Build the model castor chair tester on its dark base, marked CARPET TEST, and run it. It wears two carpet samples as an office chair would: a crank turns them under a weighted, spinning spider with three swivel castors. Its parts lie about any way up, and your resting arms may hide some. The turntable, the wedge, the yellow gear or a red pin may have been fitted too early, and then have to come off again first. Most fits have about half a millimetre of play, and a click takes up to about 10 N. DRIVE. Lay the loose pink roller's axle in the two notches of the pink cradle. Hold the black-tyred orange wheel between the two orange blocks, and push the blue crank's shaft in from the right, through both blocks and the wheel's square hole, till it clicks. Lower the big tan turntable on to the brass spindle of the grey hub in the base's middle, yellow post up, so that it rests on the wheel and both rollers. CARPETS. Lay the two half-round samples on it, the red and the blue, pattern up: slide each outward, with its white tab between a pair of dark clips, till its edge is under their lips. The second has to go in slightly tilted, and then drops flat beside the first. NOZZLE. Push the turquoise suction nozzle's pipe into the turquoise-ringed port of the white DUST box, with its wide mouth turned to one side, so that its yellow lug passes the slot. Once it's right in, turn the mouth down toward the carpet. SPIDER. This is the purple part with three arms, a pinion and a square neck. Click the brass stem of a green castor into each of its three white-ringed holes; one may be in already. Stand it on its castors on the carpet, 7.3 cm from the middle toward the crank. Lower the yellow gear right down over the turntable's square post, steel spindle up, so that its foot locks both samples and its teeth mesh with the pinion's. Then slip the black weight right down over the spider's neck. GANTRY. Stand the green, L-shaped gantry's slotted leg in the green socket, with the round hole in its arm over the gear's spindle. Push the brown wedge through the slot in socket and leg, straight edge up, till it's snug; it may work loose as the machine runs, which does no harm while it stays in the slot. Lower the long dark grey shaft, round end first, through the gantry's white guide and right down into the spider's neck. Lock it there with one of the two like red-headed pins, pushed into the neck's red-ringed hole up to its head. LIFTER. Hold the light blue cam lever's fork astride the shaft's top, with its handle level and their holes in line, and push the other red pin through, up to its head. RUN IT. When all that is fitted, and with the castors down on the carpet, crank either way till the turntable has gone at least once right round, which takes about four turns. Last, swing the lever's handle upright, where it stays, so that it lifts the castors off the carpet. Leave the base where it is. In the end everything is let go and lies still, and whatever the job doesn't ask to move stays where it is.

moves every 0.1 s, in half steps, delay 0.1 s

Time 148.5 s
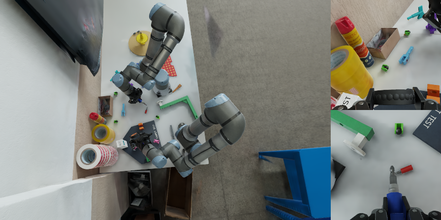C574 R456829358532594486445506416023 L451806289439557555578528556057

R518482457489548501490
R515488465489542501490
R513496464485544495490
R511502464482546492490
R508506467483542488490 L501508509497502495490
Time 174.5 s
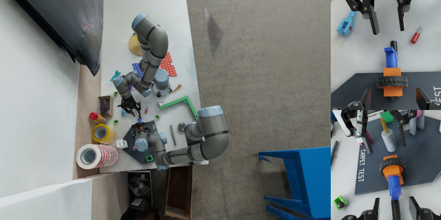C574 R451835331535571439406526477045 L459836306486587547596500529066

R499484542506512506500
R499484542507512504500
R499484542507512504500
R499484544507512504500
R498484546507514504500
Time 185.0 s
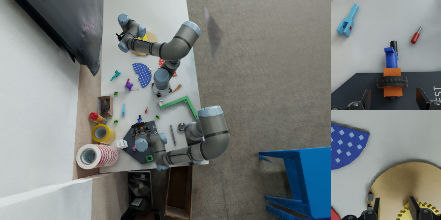C574 R440820479508599510436498576045 L459836306486587547596500529066

R504496547504508495500
R506496548504508495500
R508494549504508495500
R507494550504508495500
R509494551504508495500
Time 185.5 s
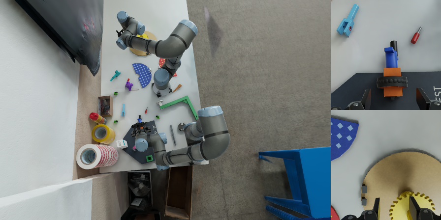C574 R441820486512599512439498579045 L459836306486587547596500529066

R509494551504508495500
R510494549504508495500
R508494547504508495500
R510492543504506495500
R508492540504506495500
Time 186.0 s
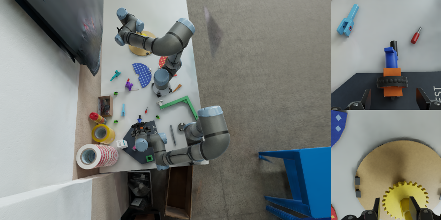C574 R443819493515598513442498581045 L459836306486587547596500529066

R509492537503506497500
R508492534501506496500
R509492530501506496500
R508494528501506496500
R507494525
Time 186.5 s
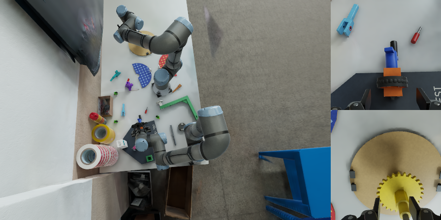C574 R444818498518597514444498583045 L459836306486587547596500529066

R505494523
R506494521
R505494518501504498500
R505496518
R503496516
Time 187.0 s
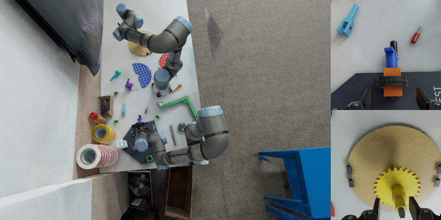C574 R445818502519597514446499584045 L459836306486587547596500529066

R503496516
R502496513
R503496511503502499500
R503496511
R503496511
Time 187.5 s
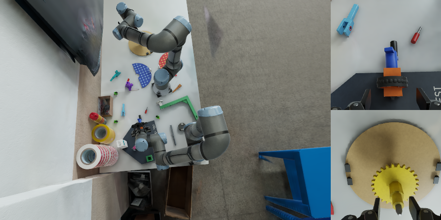C574 R446817503520597514447499585045 L459836306486587547596500529066

R503496511
R501496511
R501498509500502500500
R501498509
R501498509
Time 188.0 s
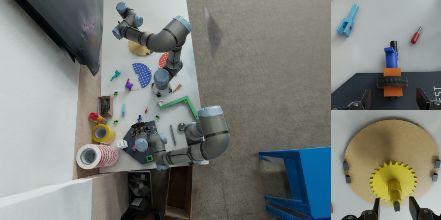C574 R446817505521597514447499585045 L459836306486587547596500529066

R501496509500502500500
R501496511
R501496509
R502498507
R500498506
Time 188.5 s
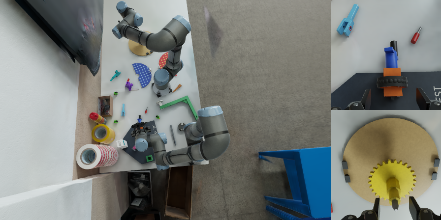C574 R447817506521597514448499585045 L459836306486587547596500529066

R501498504
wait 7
R502512501501504498500
R503524503
R507536504500508500500
R509544505500508500500
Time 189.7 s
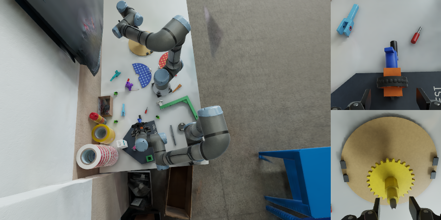C574 R447817507521597514448499586045 L459836306486587547596500529066

R510542503500508500500
R510540503498506499500
R508538502498506499500
R508538502
R508536502
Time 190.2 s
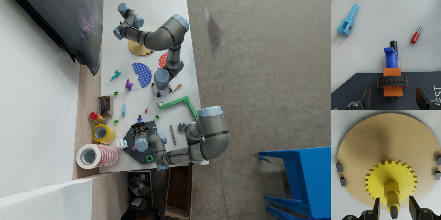C574 R448823508522597513452499588045 L459836306486587547596500529066

R508534502
R508530500500504500500
R506524500
R506522500
R506520500
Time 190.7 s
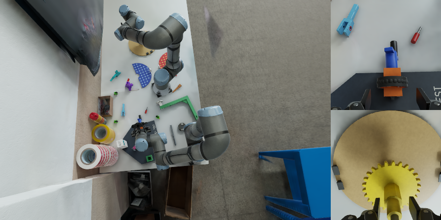C574 R449828508522597513453499588045 L459836306486587547596500529066

R506520500
R506518500
R504518499
R504516499
R504516499
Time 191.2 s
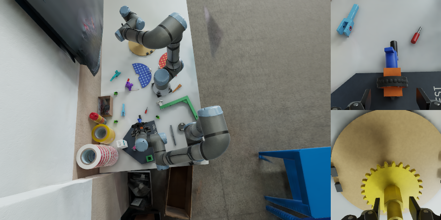C574 R449830509522597513454499589045 L459836306486587547596500529066

R504514499
R504514499
R504512499
R504512499
R504510499
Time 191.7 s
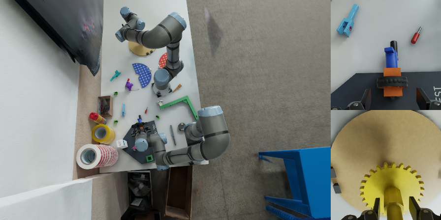C574 R450832509522597513454499589045 L459836306486587547596500529066

R504510499
R505510497
R505510497
R505510497
R504512499
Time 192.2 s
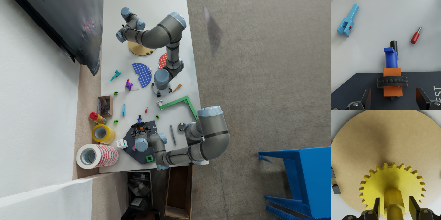C574 R450833509522597513454499589045 L459836306486587547596500529066

R503512499
R503512499
R503510499
R503506499
R503504499
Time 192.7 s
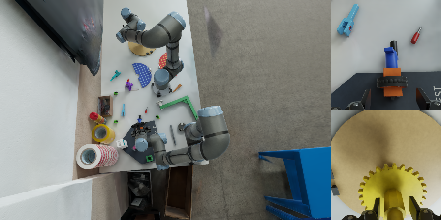C574 R450834509522597513454499589045 L459836306486587547596500529066

R503504499500500500460
R503502499500500500460
R503502499500500500460
hold
R501500498500500500463
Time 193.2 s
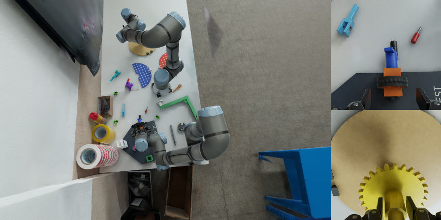C574 R450835509522597513454499589033 L459836306486587547596500529066

R500500500500500500472
R500500500500500500472
R500500500500500500472
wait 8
R500496500
R500492500
R501488498
R501486498
R500480500
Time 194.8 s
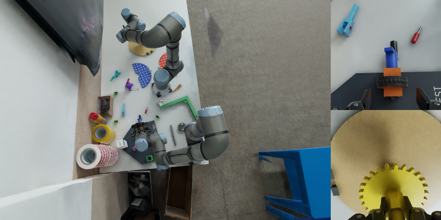C574 R451835509522597513454499589029 L459836306486587547596500529066

R497478501
R497474501
R497470501
R497468501
R497466501
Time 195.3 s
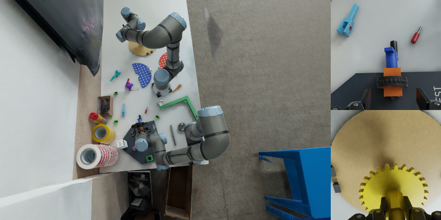C574 R451832509523597512454499589029 L459836306486587547596500529066

R497466501
R497464503
R497464503
R497464503
R497464501
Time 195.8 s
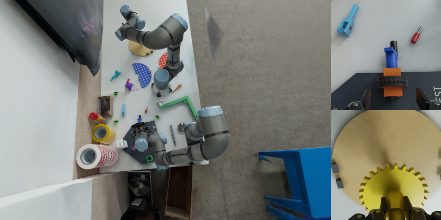C574 R451828509523597512454499589029 L459836306486587547596500529066

R497464501
R497464501
R497464501
R497464501
R497464501
